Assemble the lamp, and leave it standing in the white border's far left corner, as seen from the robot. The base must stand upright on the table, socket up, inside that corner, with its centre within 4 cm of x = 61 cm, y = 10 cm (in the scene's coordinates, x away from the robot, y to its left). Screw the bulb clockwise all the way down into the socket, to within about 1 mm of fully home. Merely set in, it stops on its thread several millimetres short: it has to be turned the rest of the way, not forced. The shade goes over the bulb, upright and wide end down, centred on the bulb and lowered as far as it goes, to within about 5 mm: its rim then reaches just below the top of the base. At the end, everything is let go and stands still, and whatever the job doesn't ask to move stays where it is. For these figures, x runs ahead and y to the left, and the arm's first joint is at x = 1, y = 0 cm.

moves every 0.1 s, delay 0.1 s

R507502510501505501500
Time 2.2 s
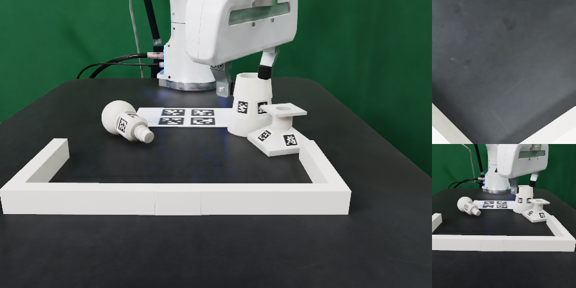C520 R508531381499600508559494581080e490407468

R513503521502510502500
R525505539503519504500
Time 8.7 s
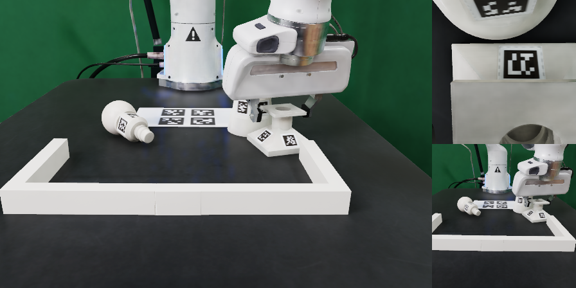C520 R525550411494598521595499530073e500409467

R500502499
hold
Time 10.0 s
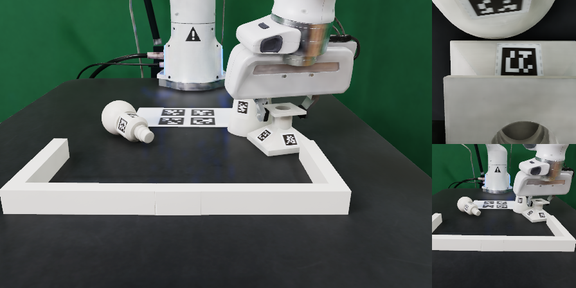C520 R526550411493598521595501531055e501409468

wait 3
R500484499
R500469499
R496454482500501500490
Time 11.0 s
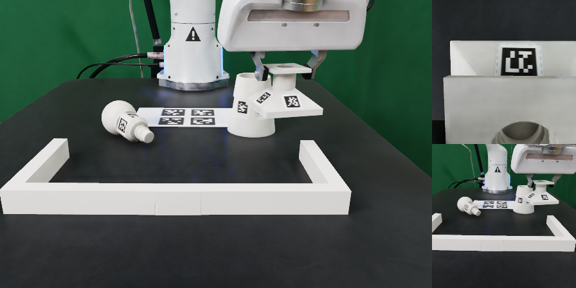C520 R522532393495598520598501522055e497407470

R493517439501514500490
R495509458501510500490
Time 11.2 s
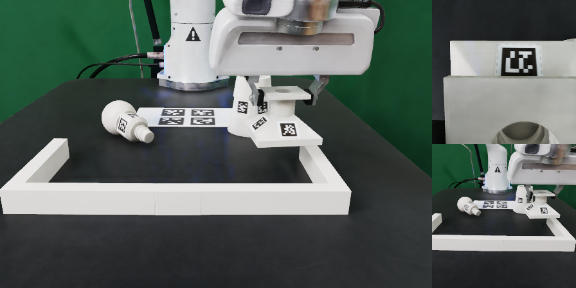C520 R520537380497598521599501511055e498414461

R498509474501507500490
R501505491500504500490
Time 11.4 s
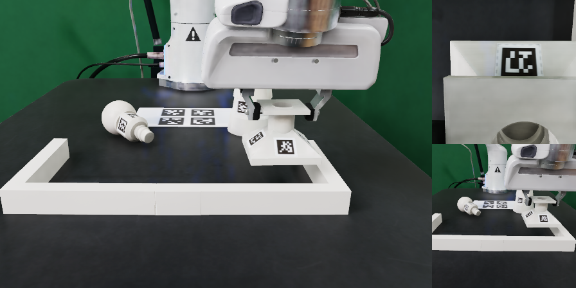C520 R519539372498598522600501505055e498420456

R501500497
R500498501
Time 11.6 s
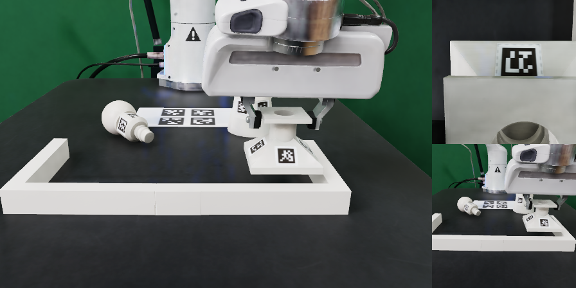C520 R519540370498598522600501503055e499422454

hold
hold
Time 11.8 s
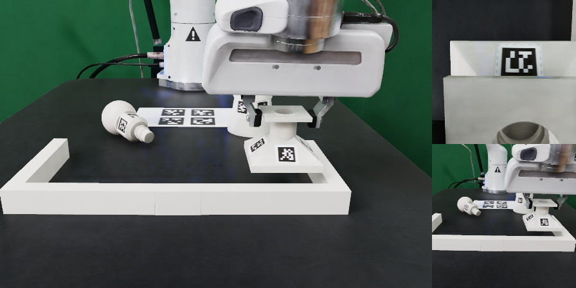C520 R519540370498598521600501503055e499421455

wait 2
R501509501
R501520501
R502527498
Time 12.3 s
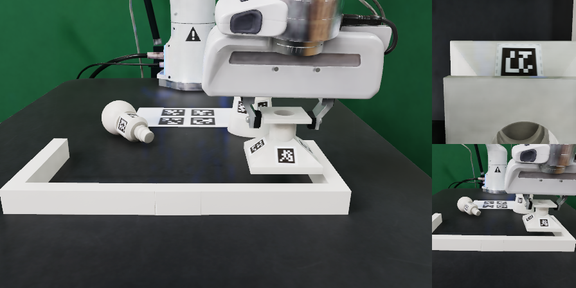C520 R519542371498598522600501502055e499422454

R503525496500499500490
R504514495
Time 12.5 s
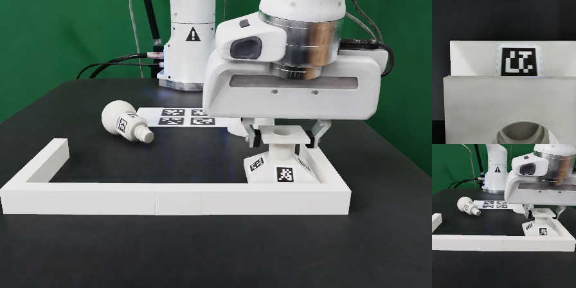C520 R519548370498598522600501503055e499425452

R503508496
R501504498500500500518
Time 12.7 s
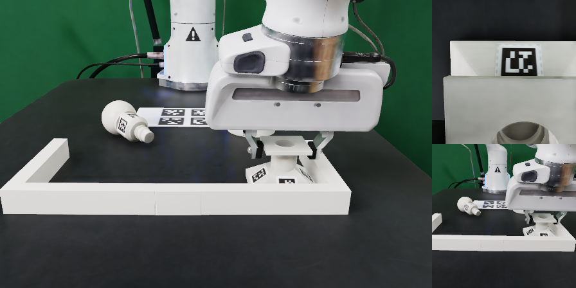C520 R520550370498597522600501503055e500427451

R501504499500500500518
R501503499500500500514
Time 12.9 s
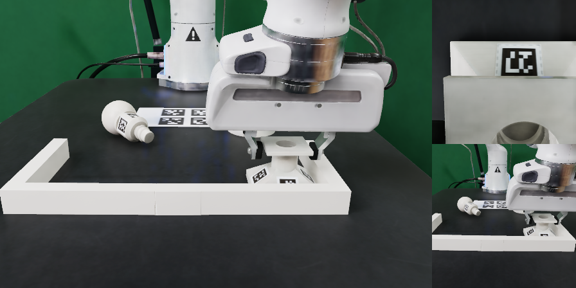C520 R520551370498597522600501503064e500428450

R501501498
hold
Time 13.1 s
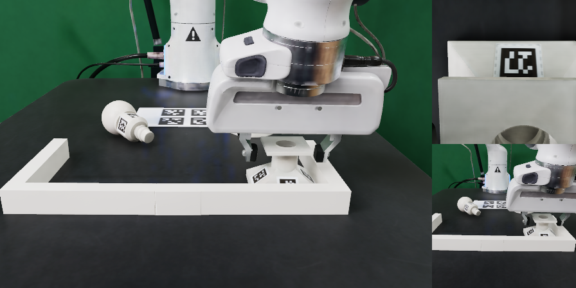C520 R520551369498597522600501503071e500428450

hold
hold
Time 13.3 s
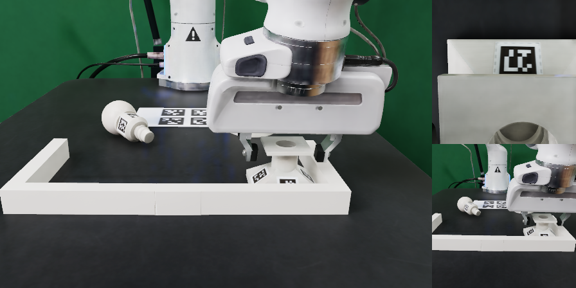C520 R520551369498597522600501503071e500428450

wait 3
R499487501
R498473502
R487462511499505499506
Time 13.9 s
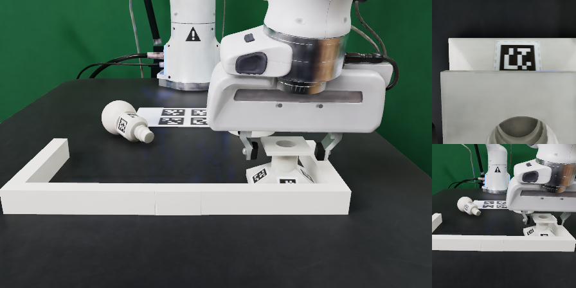C520 R520548369498597522600501503071e500427451

R477464519498509499506
R467479528495520495505
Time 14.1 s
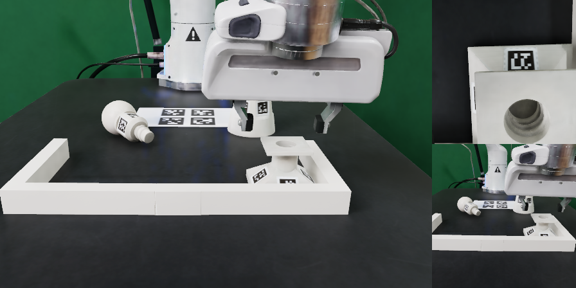C520 R517540371499598522600501498076e498420455

R466489530492529493500
R463499533493532491500
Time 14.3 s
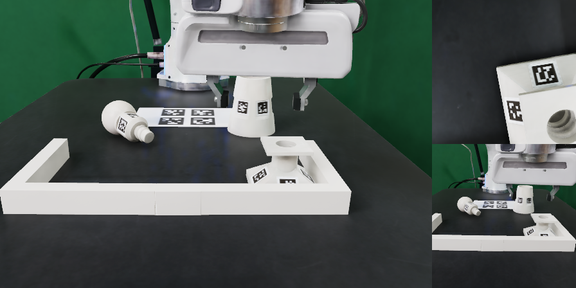C520 R510536377507598517598497480078e494413461

R464500532495533490500
R466500530497533488500
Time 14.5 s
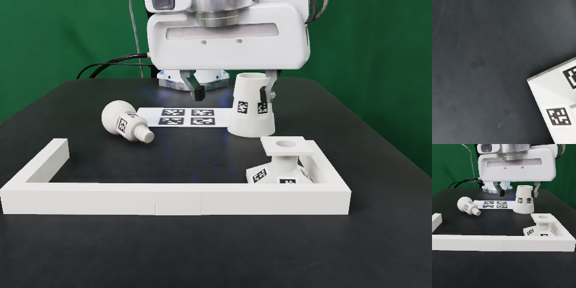C520 R502536383517598510589489456079e490408467

R465500531497533488500
R465500531499533487500
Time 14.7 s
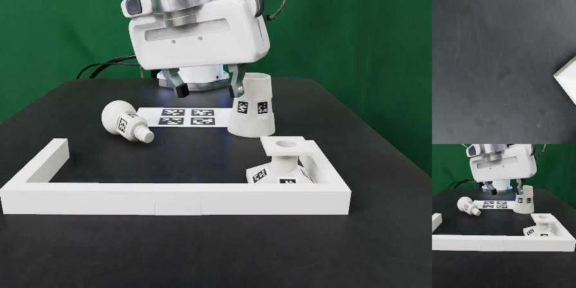C520 R494536389527596503573481435079e486405471

R465500531501532485500
R465500529503531483500
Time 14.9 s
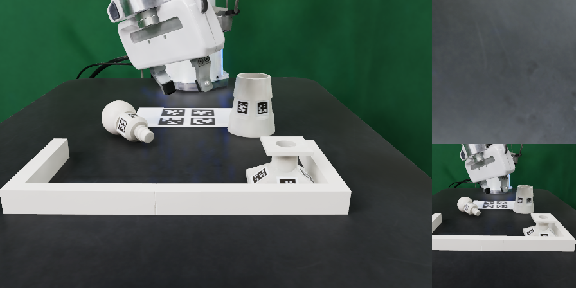C520 R486536396536593495552476418079e482403474

R464499530504530482500
R465499530505528482500
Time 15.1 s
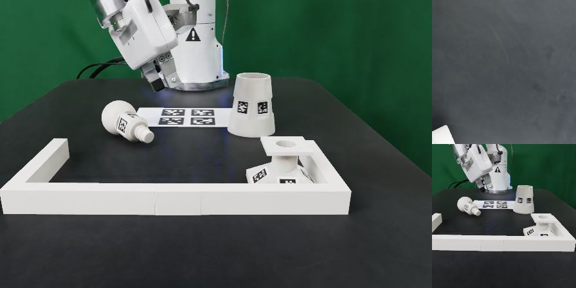C520 R479536402546588488527473408079e478401477

R465499530507528481500
R465500530509527480500
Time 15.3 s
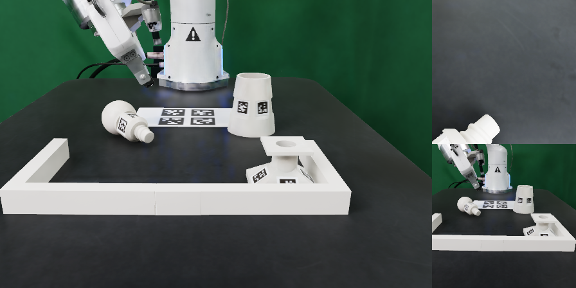C520 R471536408554582481502476403079e474400480

R464500530510526478500
R464505529509521481500
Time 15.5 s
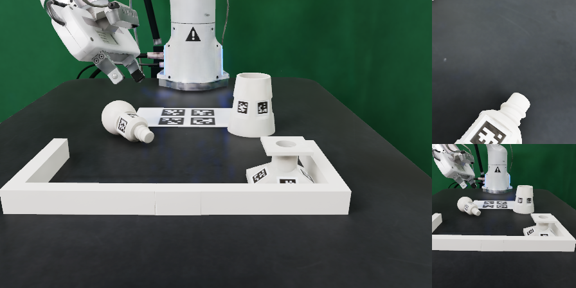C520 R463536415562574475479485404079e470400481

R465510528508516484500
R479515517505508491500
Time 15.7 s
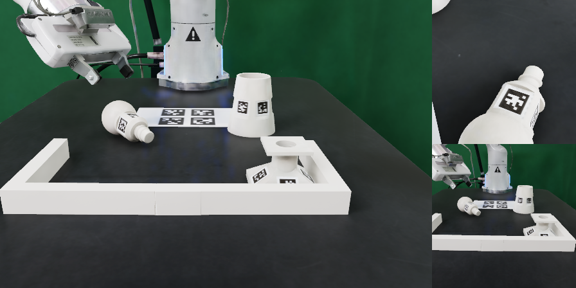C520 R455537421568567469462495407079e465402481

R490516507502502497500
R500511500
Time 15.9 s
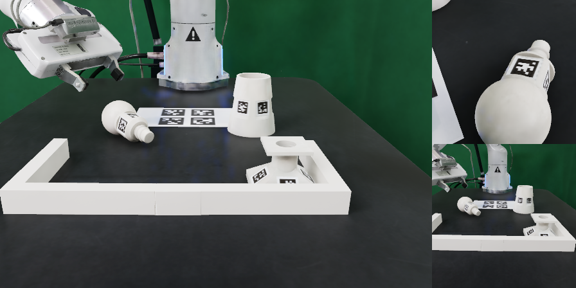C520 R451540424570564468458500409079e461404479

R501504500
hold
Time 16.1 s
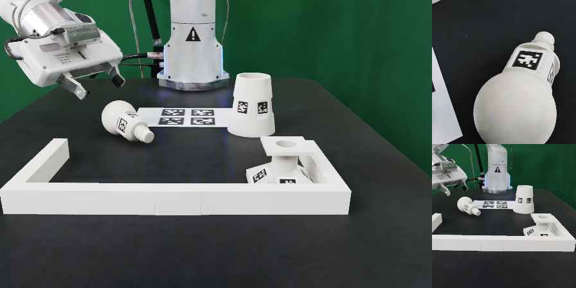C520 R451542424570564469458501409079e460405477

hold
hold
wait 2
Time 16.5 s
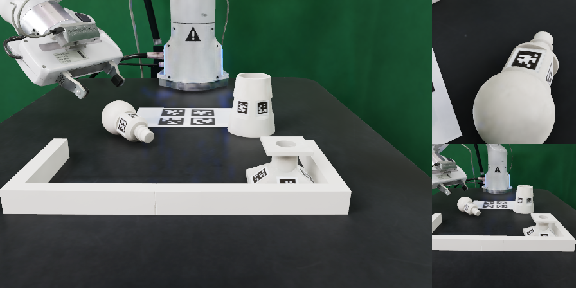C520 R451542424570564468458501409079e460405477

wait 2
R506511498
R513523496
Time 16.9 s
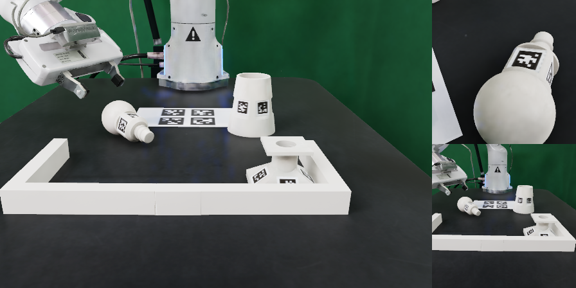C520 R451542424570564468458500409079e460406477

R519532493
R518531491
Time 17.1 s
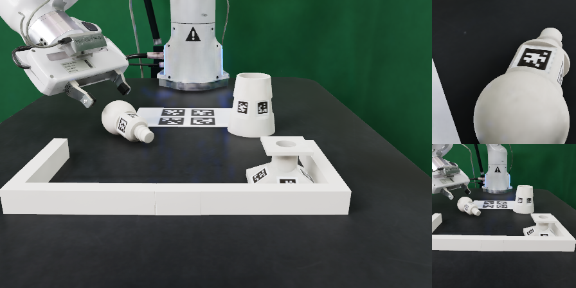C520 R455548424570564468458501409079e459408473

R511519492
R506513495
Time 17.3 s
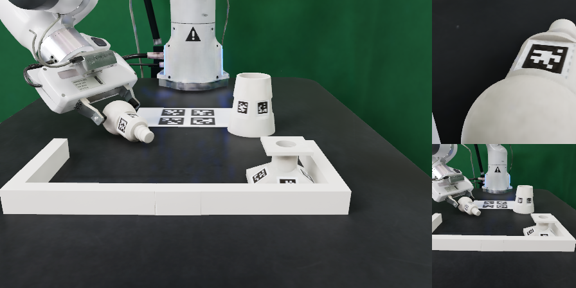C520 R459554422570564468458501409079e458412469

R502505497
R501502498
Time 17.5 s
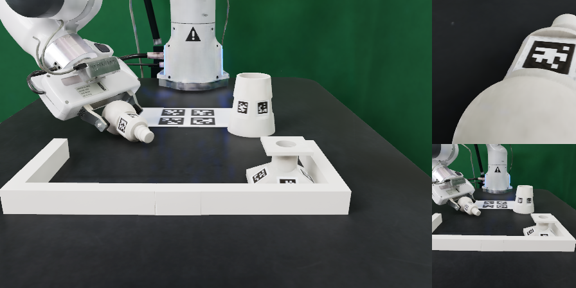C520 R459555422570564468458500409079e458413467

hold
hold
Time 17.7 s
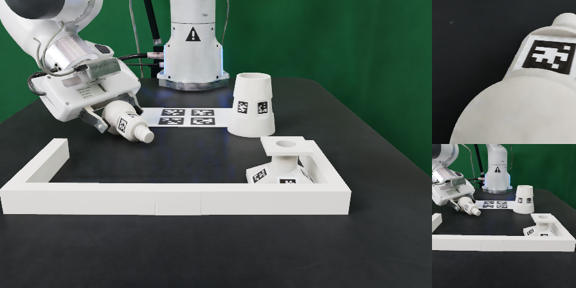C520 R460556421570564468458500409079e458413467

R500500500500500500460
R500500500500500500460
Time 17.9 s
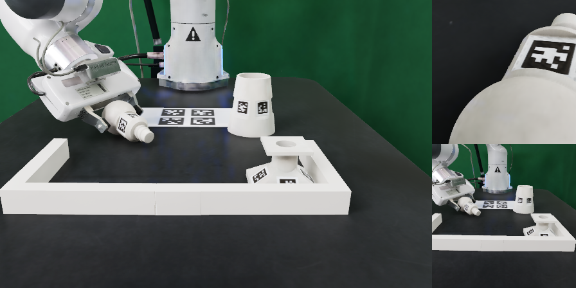C520 R460556421570564468458500409071e458413467

R500500500500500500460
R500500500500500500460
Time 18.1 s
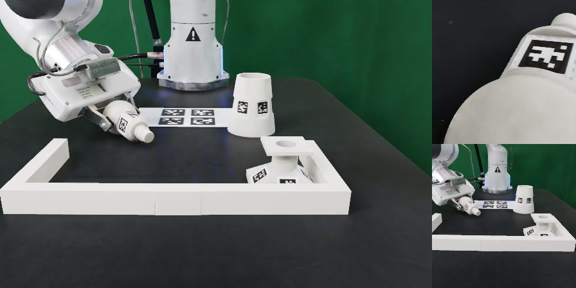C520 R460556421570564468458500409060e458413467

R500500500500500500460
R500500500500500500460
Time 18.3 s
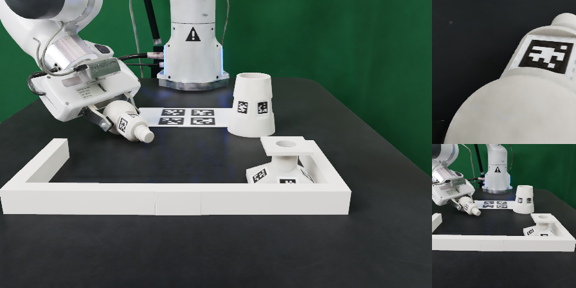C520 R460556421570564468458500409060e458413467

R501491499
R501481498
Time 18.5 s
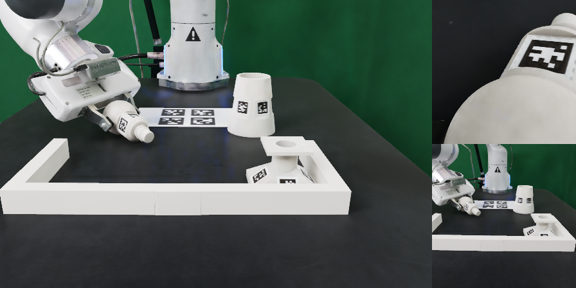C520 R460555421570564468458500409060e458413468

R506473495499498501490
R511473493497496502490
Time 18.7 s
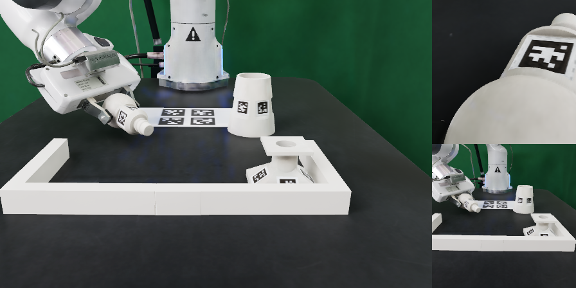C520 R460551420569564468458499409060e460410470

R516479490489486507490
R517483488482477511490
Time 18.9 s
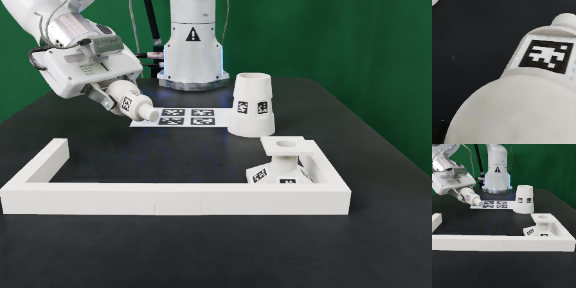C520 R463545418569565469464493407060e463407474

R518486486478473513490
R518488485476470513490
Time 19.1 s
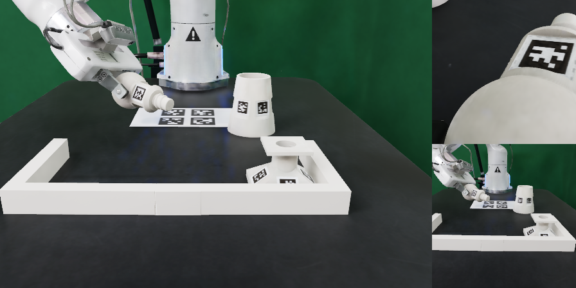C520 R467542415569567472484476404060e466404475

R519490485475469513490
R519492484476469512490
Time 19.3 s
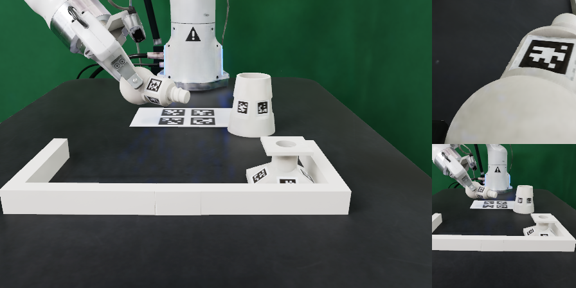C520 R471539412568569475510457410060e469403476

R520493484476469511490
R520492483476468510490
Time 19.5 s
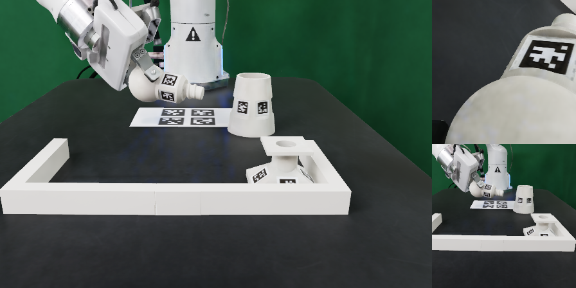C520 R475538408568571479535444425060e471403476

R519492483476468510490
R519493484476468509490
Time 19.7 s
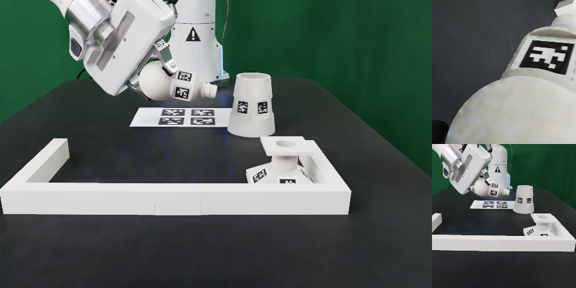C520 R480536405567572482556435449060e472403476

R520493484476467508490
R519493483477467507490
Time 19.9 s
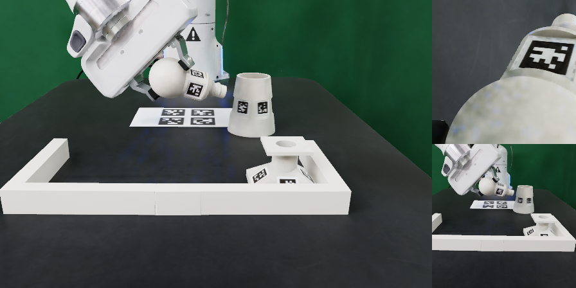C520 R484534401566574485570432478060e474403476

R519493482477466507490
R519494483477466506490
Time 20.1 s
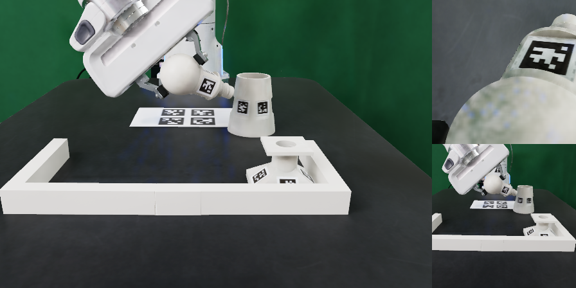C520 R488532397565575489576435509060e475403475

R520494483477466505490
R519494483477466504490
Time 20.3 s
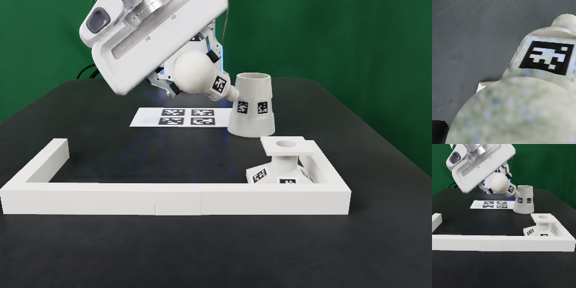C520 R493531394564576492572443541060e476403474

R519494482478466503490
R519494483478465503490
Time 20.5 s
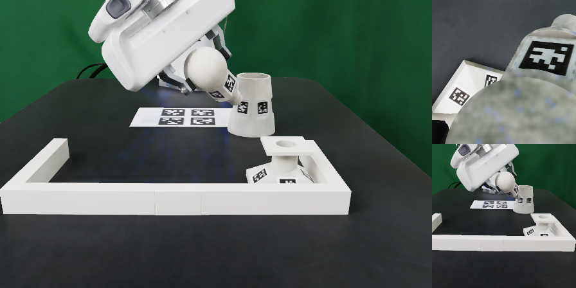C520 R497529390563577496559456568060e477404473

R519493483478465502490
R519493483479465501490
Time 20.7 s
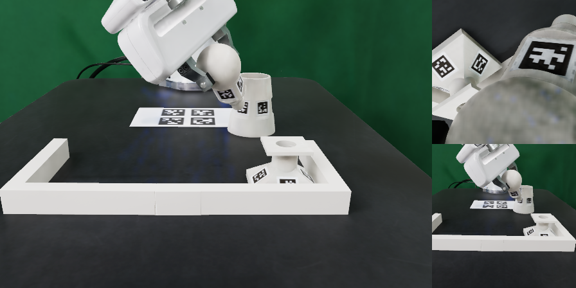C520 R502527386562578499538470588060e477405471

R519494482479464500490
R519494481479464499490
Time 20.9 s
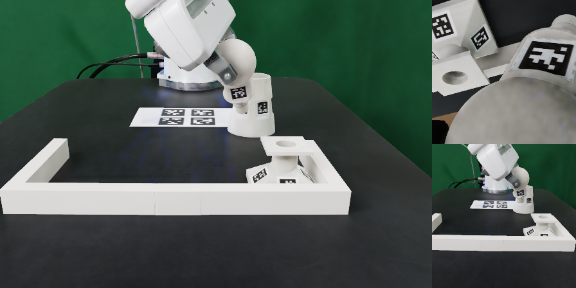C520 R506526383561579503512487598060e478406469

R520494482479464498490
R519494483480464498490
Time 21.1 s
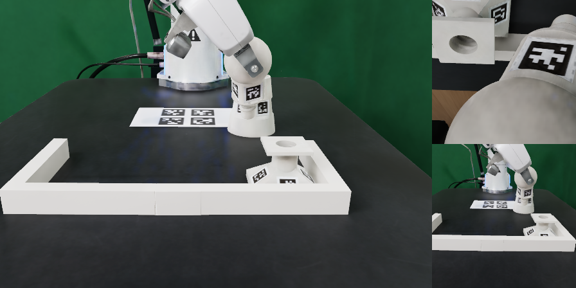C520 R511524379561579507484504599060e478408467

R519495482480465497490
R519496481480465496490
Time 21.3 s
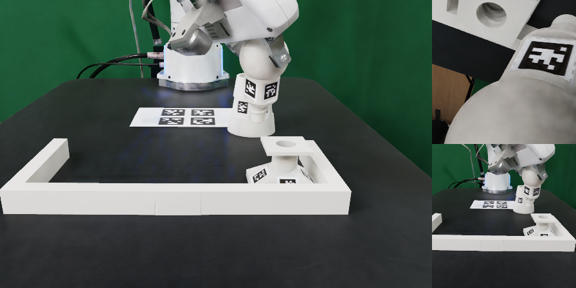C520 R515523375559580511458519589060e478410464

R515500485486474497490
R511505488492484498490
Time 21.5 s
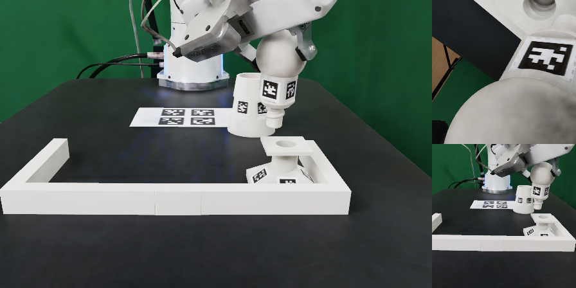C520 R519522371559580513439532573060e478413462

R505505494496492499490
R501502498
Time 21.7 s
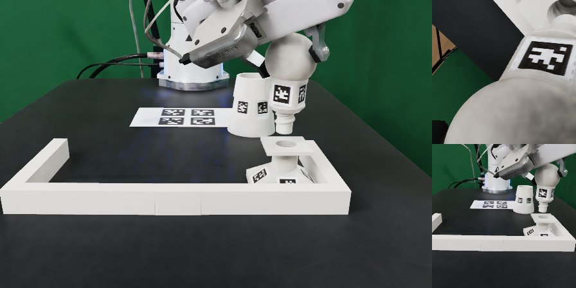C520 R521523369558580515433537565060e477415460

R498499501
R498499501
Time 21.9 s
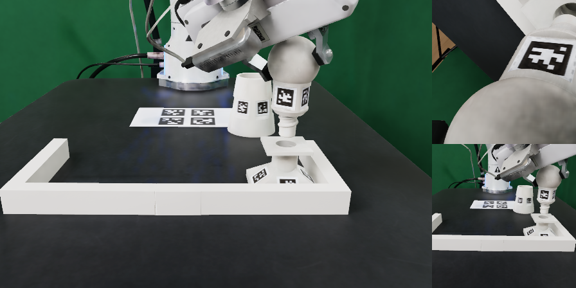C520 R522523369558580515433537564060e477415459

hold
hold
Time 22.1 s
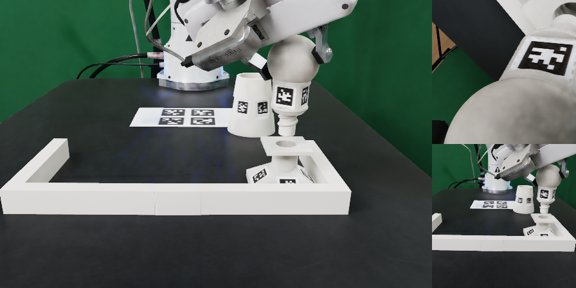C520 R522523369558580515433537564060e477415459

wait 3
R501503501
R502506502499500499490
R502508501
R502508500
